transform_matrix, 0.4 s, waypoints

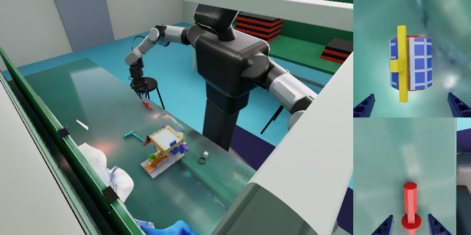R 254 -522 52, 0 25 -97, -100 -4 -1, 39. L 284 517 70, 19 -44 -88, -92 24 -32, 82. Camera 644 618 871, -39 -65 -65, -86 51 0
right matrix: 0.044 -0.999 -0.004 0.254 -0.968 -0.044 0.246 -0.522 -0.246 -0.007 -0.969 0.052; gripper: 0.039
left matrix: -0.345 -0.919 0.191 0.284 -0.868 0.235 -0.437 0.517 0.357 -0.317 -0.879 0.070; gripper: 0.082

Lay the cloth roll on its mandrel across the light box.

right matrix: 0.045 -0.999 -0.006 0.254 -0.968 -0.045 0.248 -0.511 -0.248 -0.005 -0.969 0.013; gripper: 0.040
left matrix: -0.345 -0.919 0.193 0.292 -0.869 0.234 -0.436 0.497 0.355 -0.318 -0.879 0.032
